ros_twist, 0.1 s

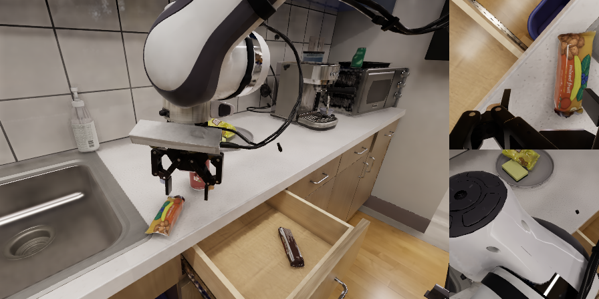R 631 161 260, 0 6 -100, 76 65 4, 79. Camera 301 363 545, 66 -62 -42, -67 -74 2

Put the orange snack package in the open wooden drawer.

twist: {linear: {x: 0.022, y: 0.043, z: -0.010}, angular: {x: -0.03, y: 0.03, z: -0.05}}
gripper: {position: 0.078}
